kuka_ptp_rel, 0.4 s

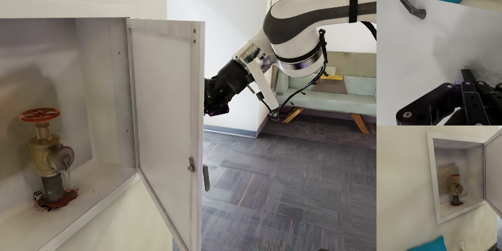R joints 17 -31 -27 -134 35 131 0, 518 -1 473, 52 56 -65, 24 63 74, 1. Camera 203 613 706, 44 -83 -35, -88 -47 0

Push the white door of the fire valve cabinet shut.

PTP_REL {A1 5.66, A2 13.39, A3 3.29, A4 9.78, A5 5.17, A6 7.49, A7 1.72}
GRIP(0.2)
